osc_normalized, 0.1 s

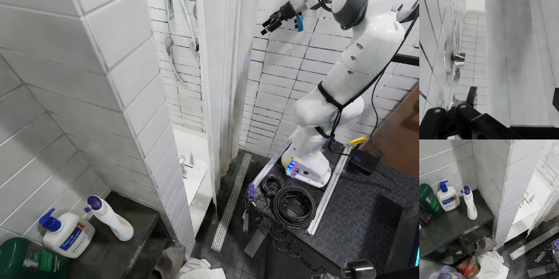R 466 -352 400, 67 30 -68, -43 90 -2, 85. Camera -18 690 838, 40 -50 -76, -78 -62 0

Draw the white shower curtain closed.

[-0.015, -0.005, 0.007, 0.001, 0.003, -0.007, -0.99]
